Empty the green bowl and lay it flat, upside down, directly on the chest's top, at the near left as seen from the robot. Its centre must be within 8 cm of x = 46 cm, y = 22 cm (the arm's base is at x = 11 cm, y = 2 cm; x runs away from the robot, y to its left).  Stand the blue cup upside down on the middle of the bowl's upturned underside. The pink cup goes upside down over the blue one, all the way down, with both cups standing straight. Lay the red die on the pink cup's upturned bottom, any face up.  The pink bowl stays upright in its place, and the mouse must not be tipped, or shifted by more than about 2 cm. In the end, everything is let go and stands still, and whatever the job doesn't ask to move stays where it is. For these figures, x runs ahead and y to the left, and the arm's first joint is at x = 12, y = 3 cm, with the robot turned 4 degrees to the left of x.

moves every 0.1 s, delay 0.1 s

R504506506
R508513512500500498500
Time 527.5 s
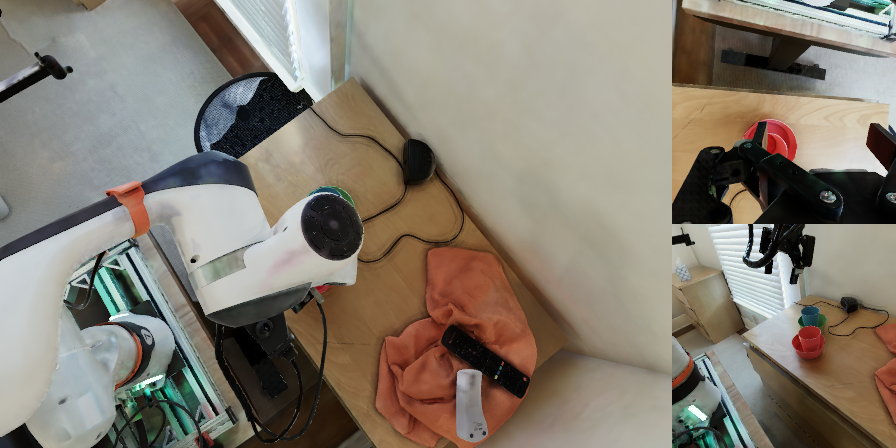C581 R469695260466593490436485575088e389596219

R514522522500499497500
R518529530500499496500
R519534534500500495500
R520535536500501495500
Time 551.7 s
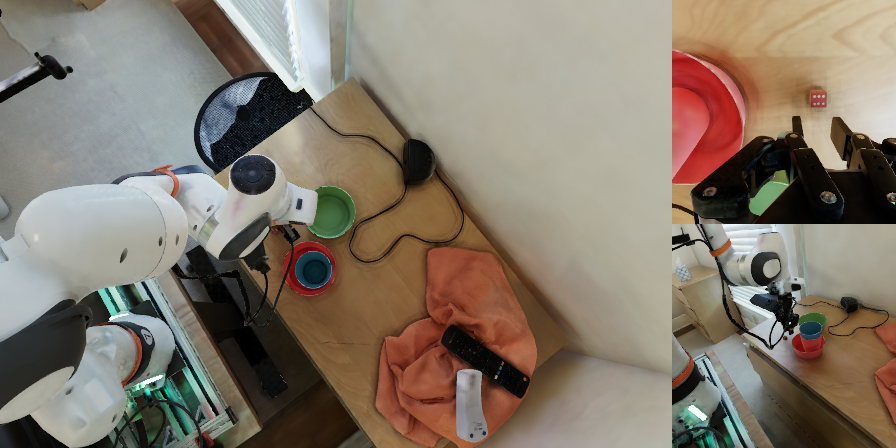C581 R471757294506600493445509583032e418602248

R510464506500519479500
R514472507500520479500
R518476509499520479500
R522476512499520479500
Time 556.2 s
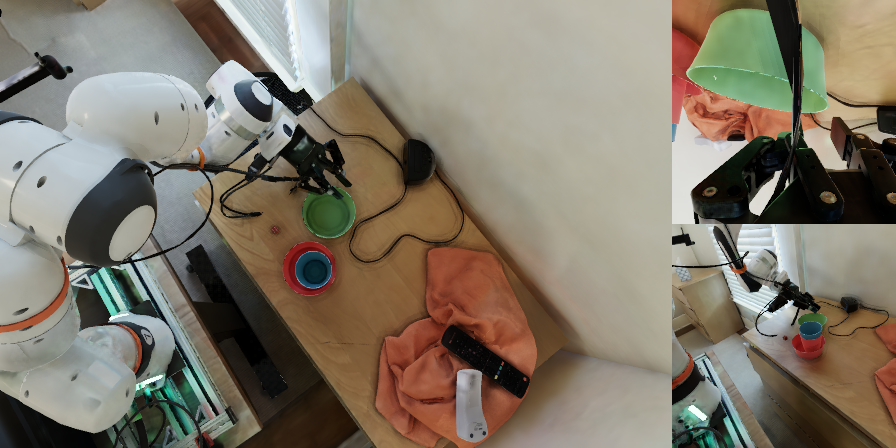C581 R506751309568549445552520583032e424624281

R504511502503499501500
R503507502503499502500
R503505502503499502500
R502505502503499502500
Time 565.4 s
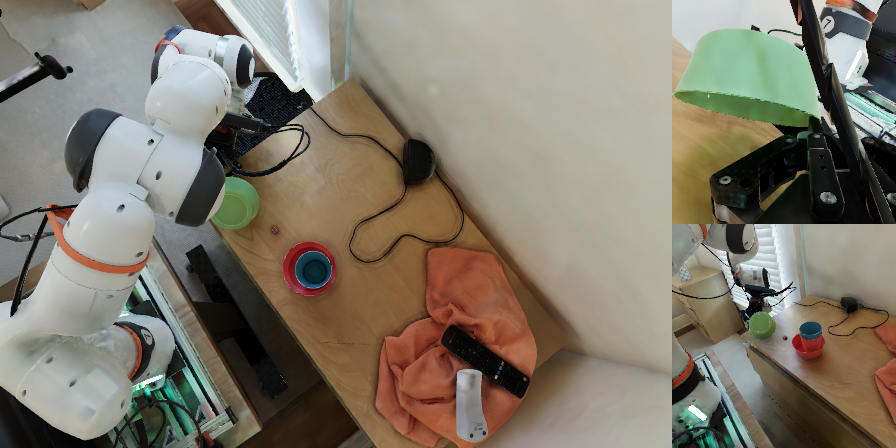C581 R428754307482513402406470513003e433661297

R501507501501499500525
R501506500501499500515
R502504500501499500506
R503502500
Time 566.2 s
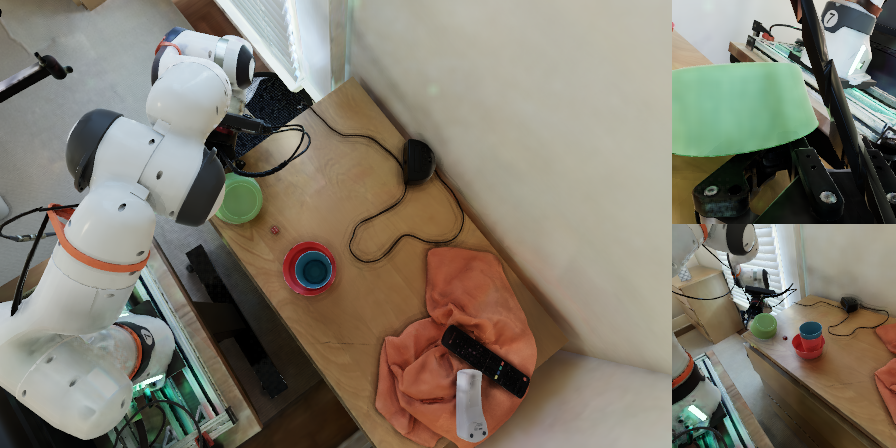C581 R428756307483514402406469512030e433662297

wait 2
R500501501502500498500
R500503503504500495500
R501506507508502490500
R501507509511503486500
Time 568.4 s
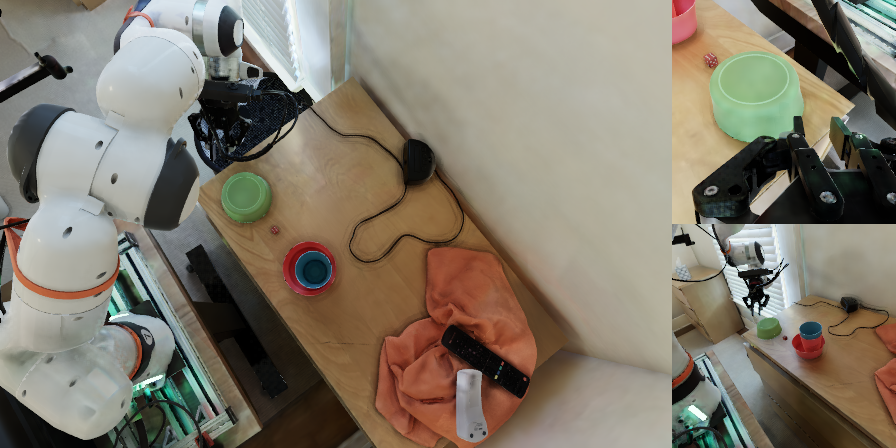C581 R436751328489557418401498512030e430639290

R532449456502519484500
R537450452502520483500
R534461452502518485540
R529473454502516486540
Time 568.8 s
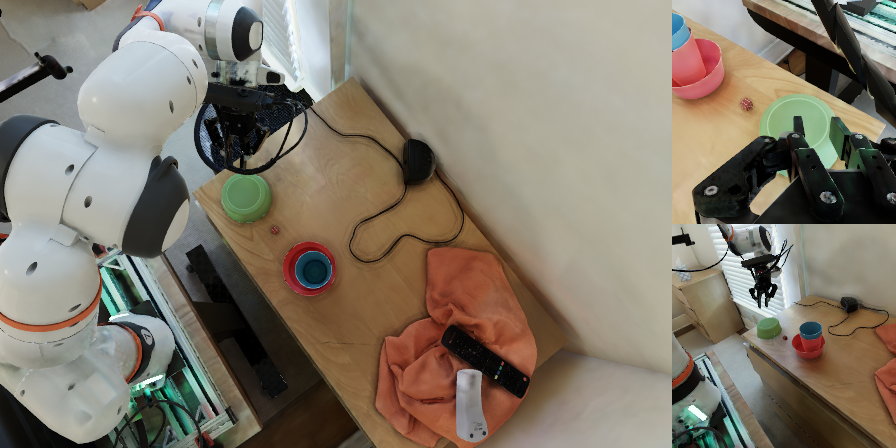C581 R451737317486560421405513527033e430627280

R524482457502514488540
R513490467501511491540
R515491468501511490536
R519491468501511489527
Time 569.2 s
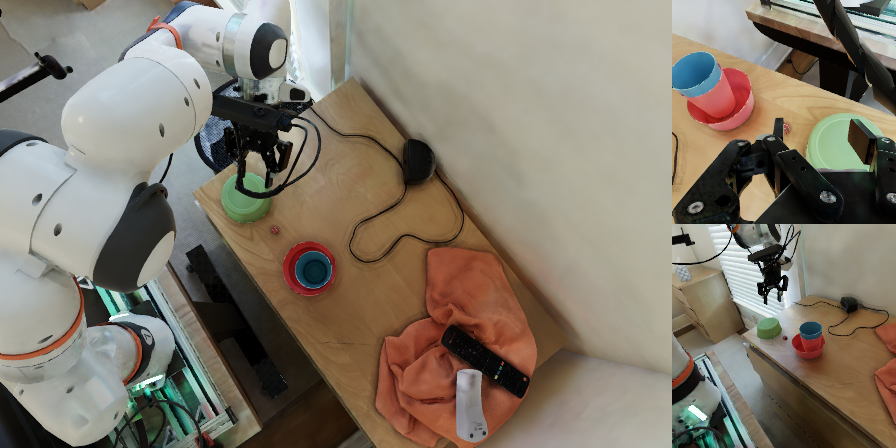C581 R459732309484562423409521535066e430620273

R525489465501511488517
R520490470501509490508
R521489470501509490500
R523489469501510489500
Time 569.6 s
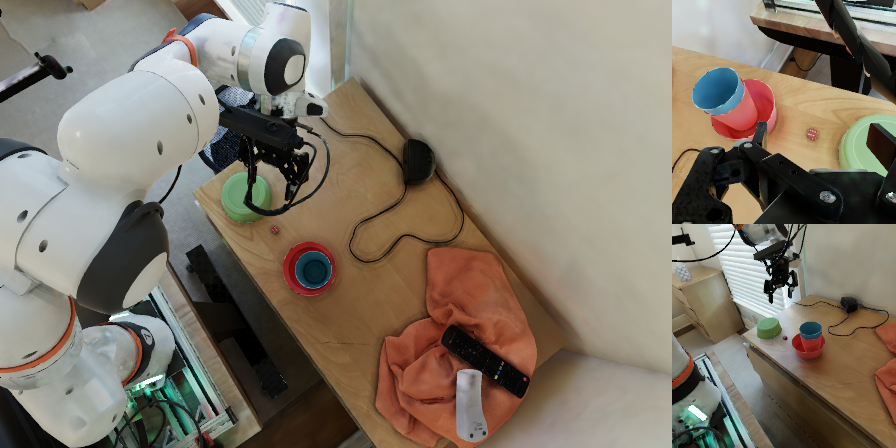C581 R468729301483564425414528543088e430616269

R527488466501511488500
R520490471501509490500
R518491473501508491500
R516492474500508491500
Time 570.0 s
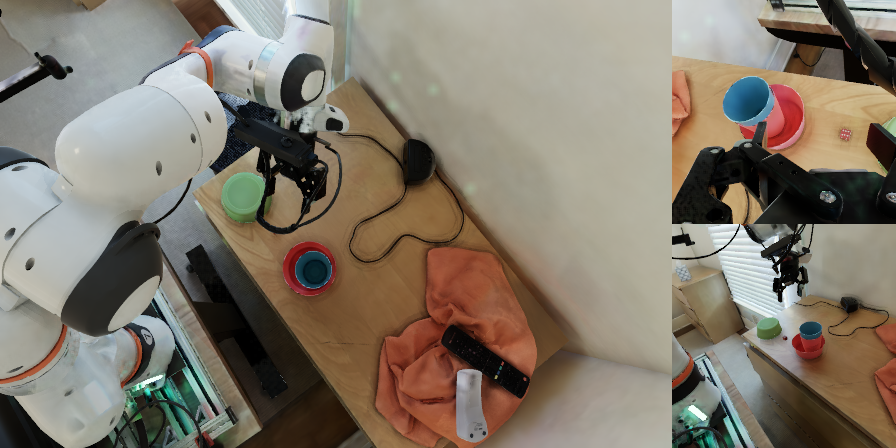C581 R477726294483566427420534549088e431614265

R509495480497518479500
R502497486494528468500
R496499490491540456500
R494499493489547448500
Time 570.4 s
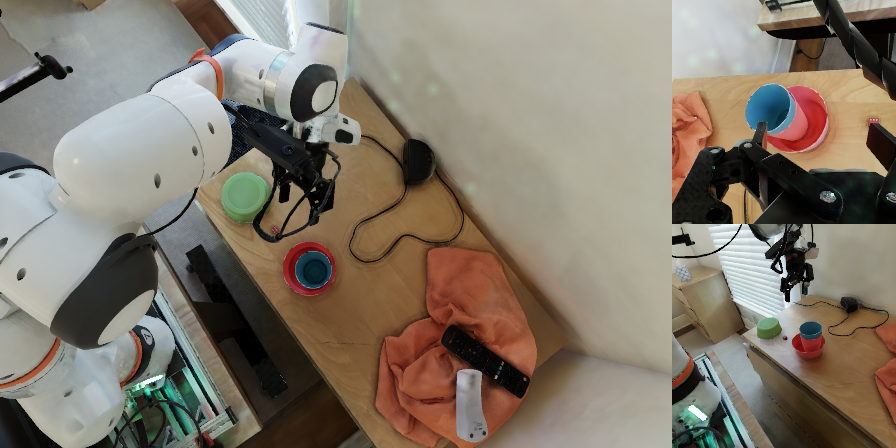C581 R481725290483566427438550560088e430613263

R492500495488551443500
R491500495488552443500
R490500495492540457500
R490500495492541457500
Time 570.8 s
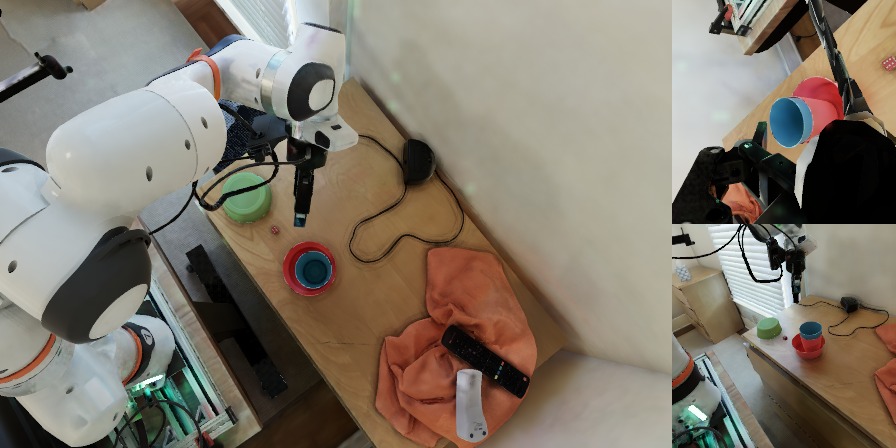C581 R482725290485566426503575566088e429613265

R490500495492546453500
R489500495491552446500
R488501496490553445500
R488501497493541459500
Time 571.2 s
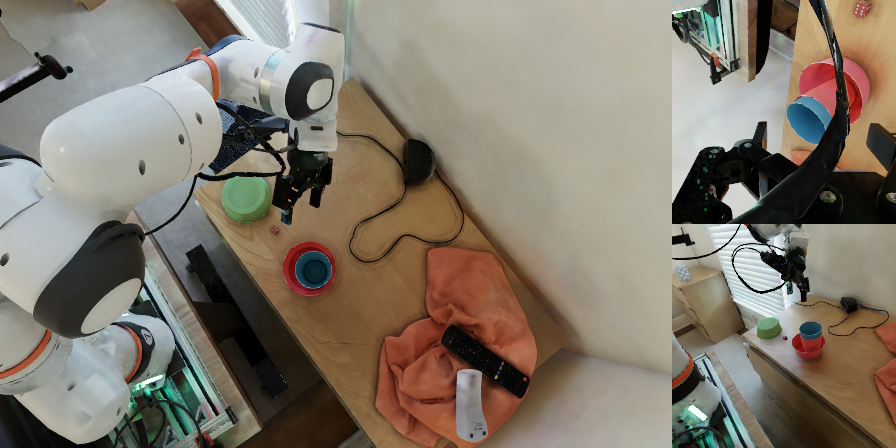C581 R483725290486566426570559540088e427613266

R487501497494538462500
R488502497494538462500
R491505494493530471500
R494509492491520483500
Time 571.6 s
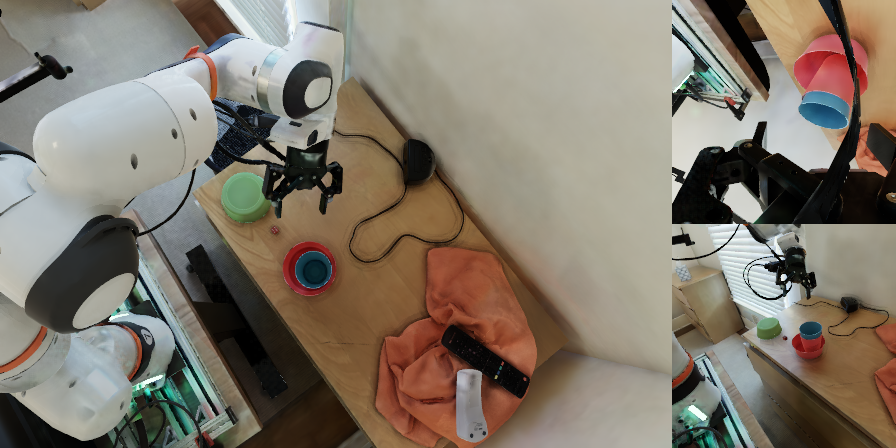C581 R483724290487566426594533512088e426613267

R499516488485513491500
R505522484479511495500
R512526484474509496500
R516526486473508497500
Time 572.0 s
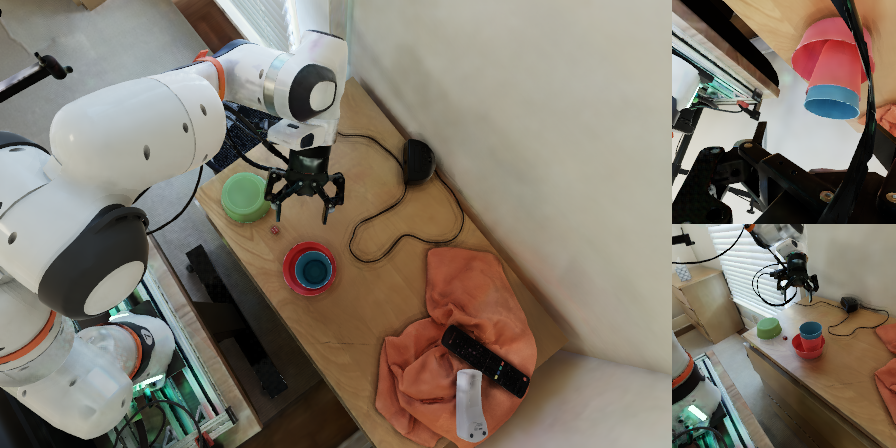C581 R484728285484556419597522496088e429619273

R514521491478506497500
R512517494480506497500
R510512496483505497500
R509508496484505498500
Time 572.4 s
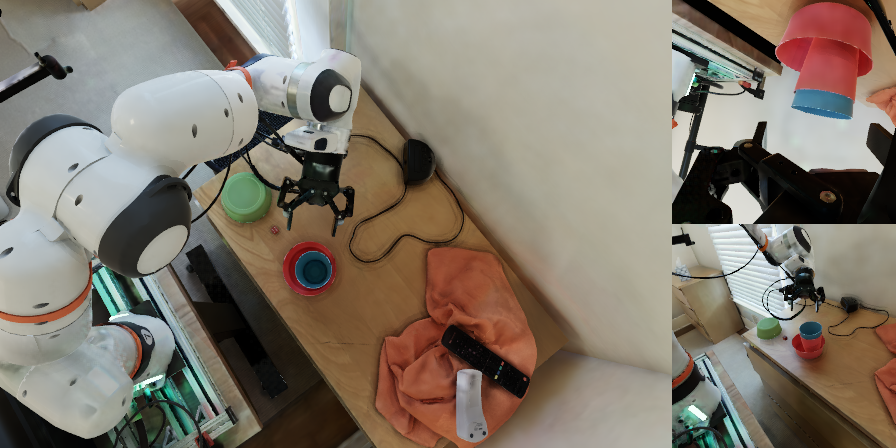C581 R488735281481539410597519488088e434632282

R507506497486504498500
R506506497488504498500
R504506497489504498500
R503506497489504498500
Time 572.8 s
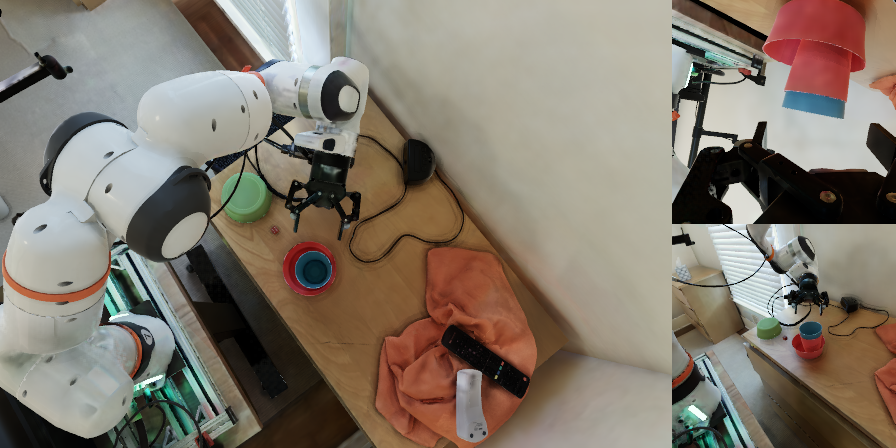C581 R490737280480530407597517484088e437640286

R503506496489504498500
R502505497491503498500
R500503498493503498500e500519510
R498501500495502498500e498513507
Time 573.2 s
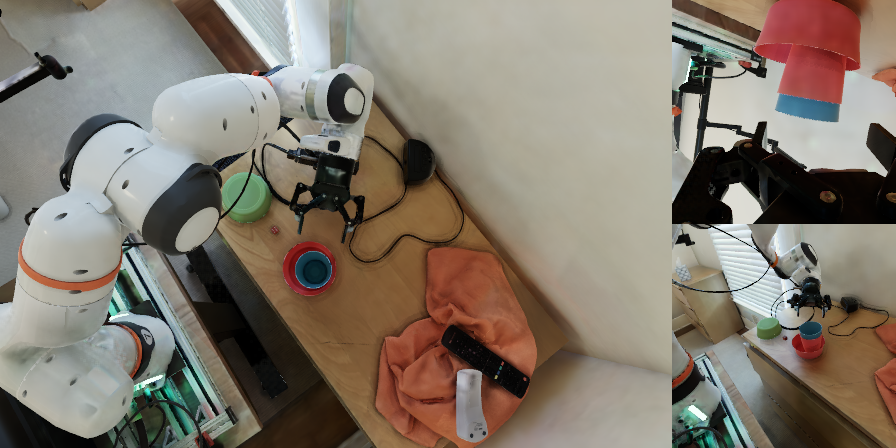C581 R492739279479524405597515482088e438646288

R496499501496502499500
R494499501497503500500
R494499500498503500500
R495501499499503500500
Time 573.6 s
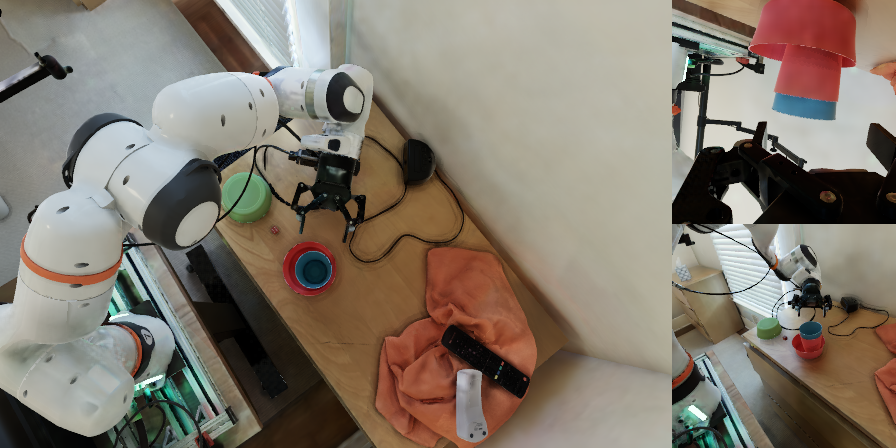C581 R493738279479522405597514482088e438647290

R495502499
R496502500
R497501501
hold
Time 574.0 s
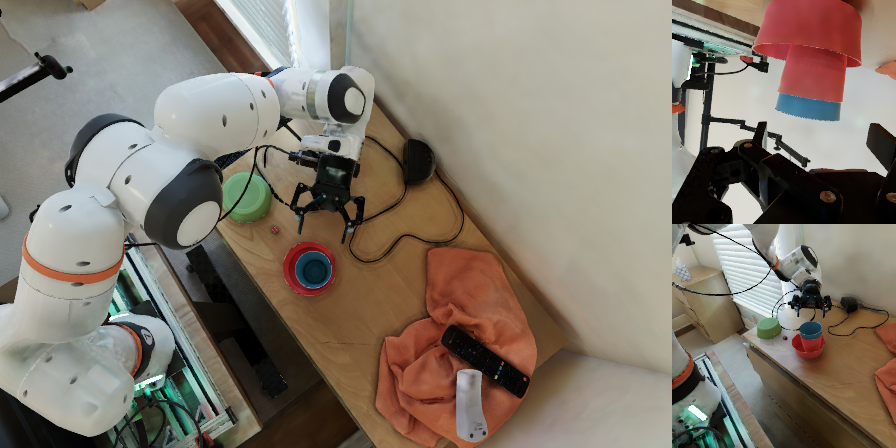C581 R492738279477521405597514480088e438648290

hold
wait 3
R499505493
R498509487
R495515473
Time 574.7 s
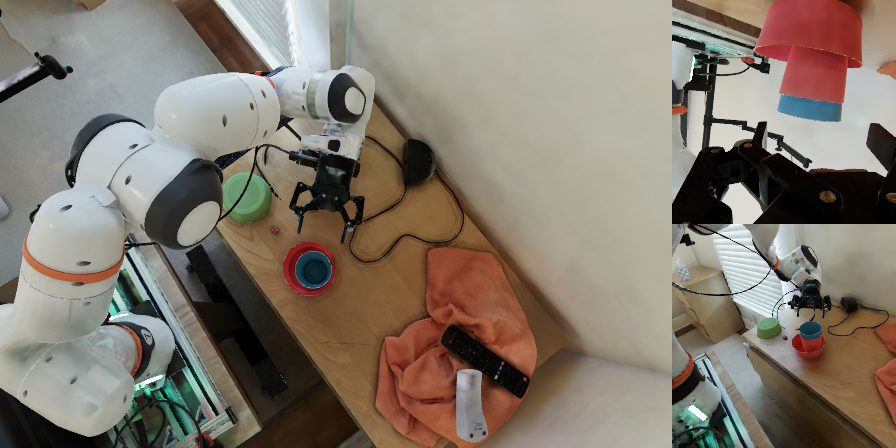C581 R491738279477521405597513479088e438648290

R493520461
R493519461
R492513461
R491506463
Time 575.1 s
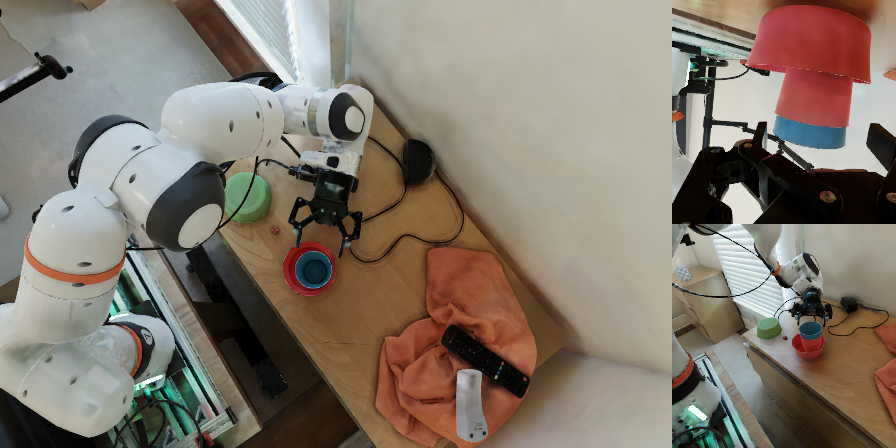C581 R490744270475518405597513478088e439648289

R492500470503498500500e490473493
R493497477504498500500e489474494
R495495485504497500500
R494496491504497500500
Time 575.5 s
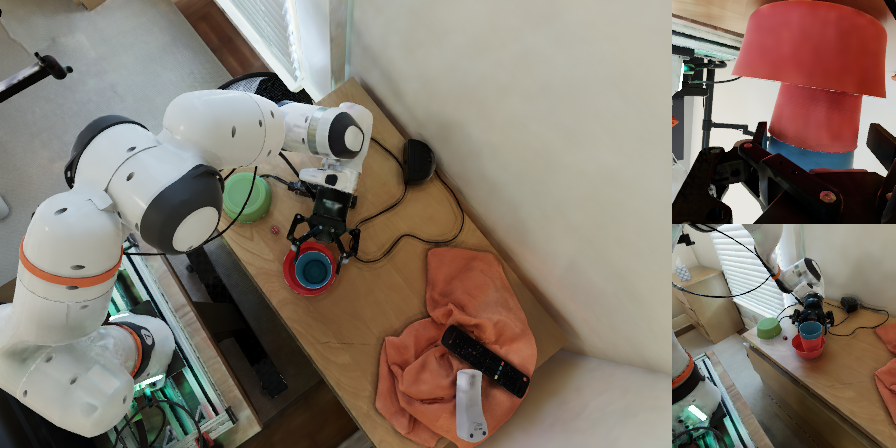C581 R489745263475518405597512477088e439646288

R495497495504498501500
R496498495504498501500
R497499495503498501500
R497499495503498501500
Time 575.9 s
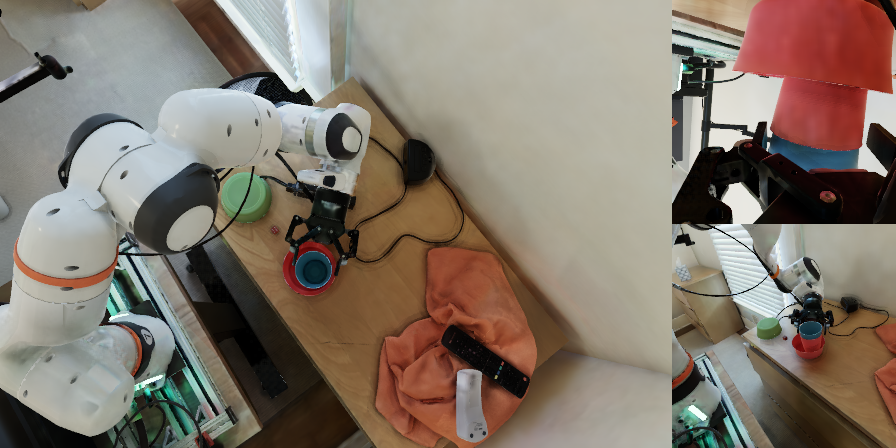C581 R489745263476519405597512478088e438644288

R496498495503498501460
R496498496502499501460
R498499497501499501460
R499500498500499501460
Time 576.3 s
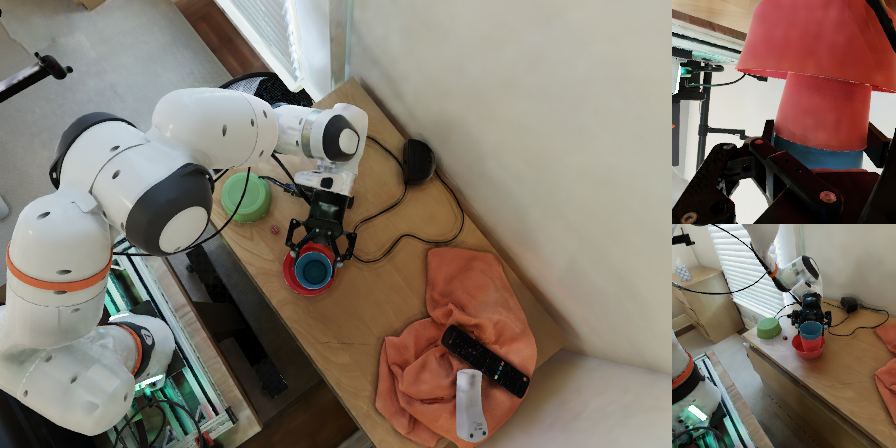C581 R487744262477522405597513479076e437642287

R501500498499499501460
R502500499499499501460
R503492500
R503484501
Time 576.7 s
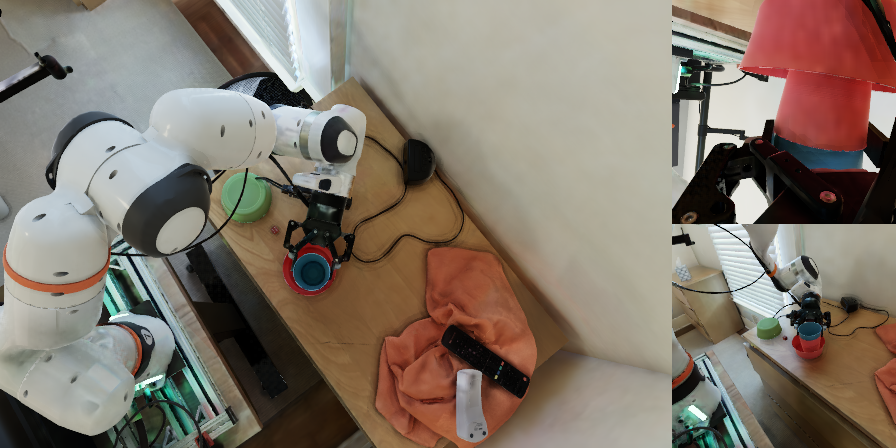C581 R487744262477522405597514479076e436640287

R503465501
R502448501
R494442507498499502490e480469491
R487443513498498504490e478470492
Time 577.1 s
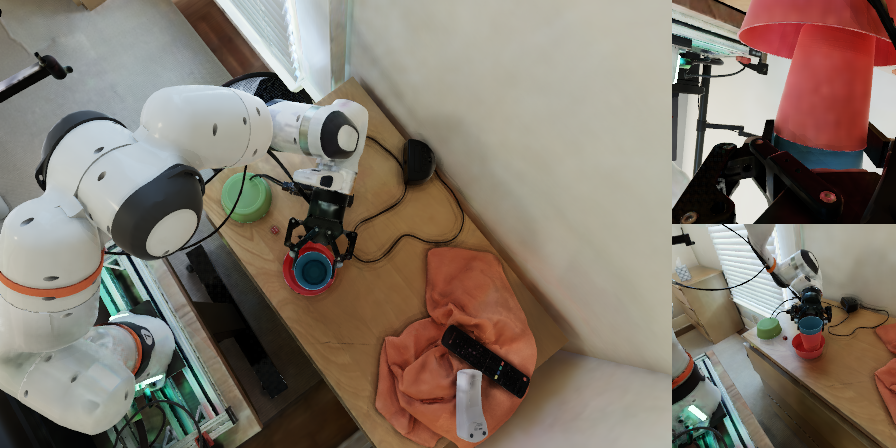C581 R488737262477522405597514480076e434637286

R477459522497495506490
R469476529496494508490
R468487529496494508490
R467494531495494509490
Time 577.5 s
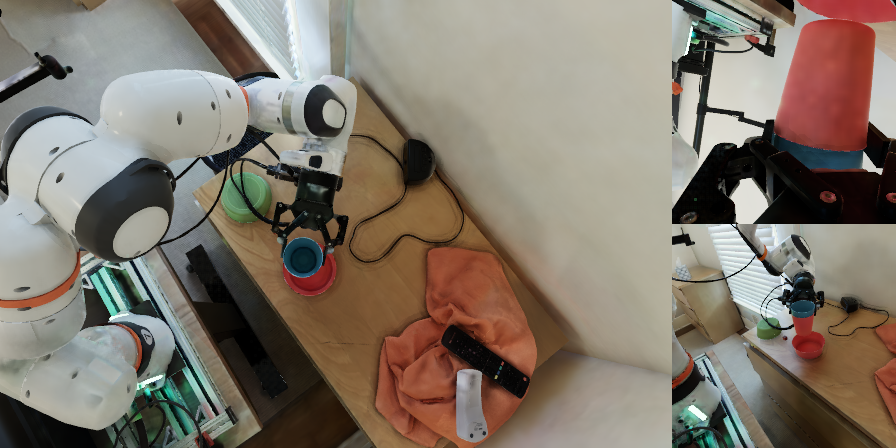C581 R482726269480521404597519484076e428630285

R466496533495495509490
R468496532496496509490
R473497530496497508490
R478497528496498507490
